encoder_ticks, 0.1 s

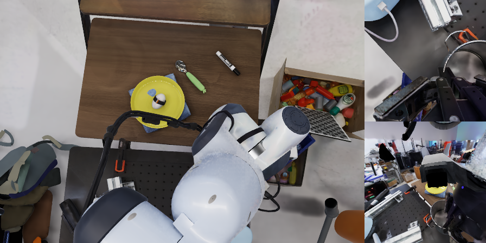R joints 5 8 -42 -146 9 134 -6, 288 -222 146, -25 21 -95, 63 78 1, 5. Camera 209 -75 1169, 20 3 -98, 8 -100 -1
2106,2138,1571,385,2152,3573,1983,5

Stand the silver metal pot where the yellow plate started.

2112,2110,1560,379,2122,3548,2016,0
